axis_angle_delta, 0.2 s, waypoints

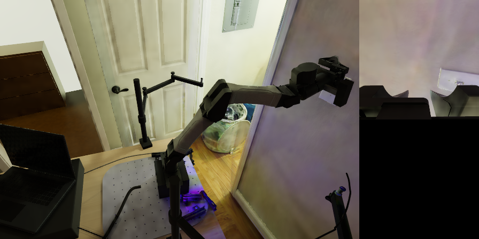R 630 4 467, 94 16 30, 30 2 -95, 59. Camera -86 -562 771, 17 76 -62, 98 -22 0

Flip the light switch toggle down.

position: 1.1 -0.3 -3.6; rotation: -0.05 1.00 -0.02 3.9; gripper: 5.9
